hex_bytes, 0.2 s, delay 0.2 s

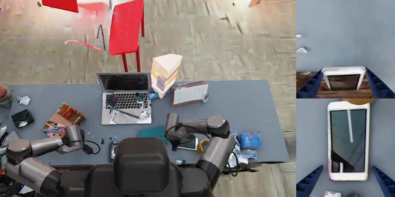R 180 1332 288, 24 97 -3, -15 0 -99, 100. L -437 1305 281, -26 95 16, -55 0 -84, 76. Camera 1351, 0 92 39, 100 0 0

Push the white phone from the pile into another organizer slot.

8028038127FB7FC8080007A8803826800800800A85
